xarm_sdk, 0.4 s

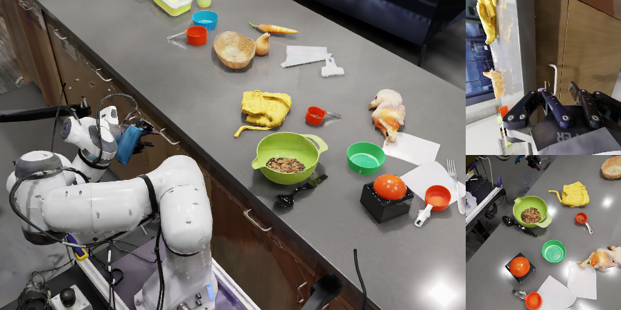R 247 557 -46, 83 -2 -56, -56 2 -83, 45. Camera -421 -673 1138, 47 56 -68, 77 -64 0
arm.set_servo_cartesian([247.3, 556.7, -46.0, -123.8, 0.4, -91.9])
arm.set_gripper_position(431)

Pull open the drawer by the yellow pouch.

arm.set_servo_cartesian([285.0, 580.9, -80.5, -122.6, 0.0, -92.2])
arm.set_gripper_position(424)
